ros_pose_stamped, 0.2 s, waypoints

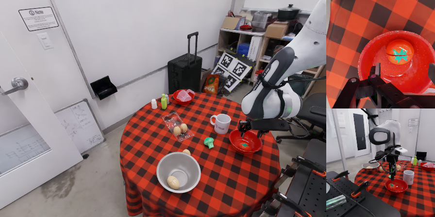R 398 -148 118, 0 1 -100, 78 63 0, 72. Camera 282 508 760, 59 -51 -63, -69 -72 -7
pose: {position: {x: 0.3984, y: -0.1482, z: 0.1179}, orientation: {x: -0.431, y: -0.902, z: -0.003, w: 0.003}}
gripper: {position: 0.0723}

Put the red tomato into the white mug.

pose: {position: {x: 0.4055, y: -0.1501, z: 0.1048}, orientation: {x: -0.454, y: -0.891, z: 0.002, w: 0.001}}
gripper: {position: 0.0728}
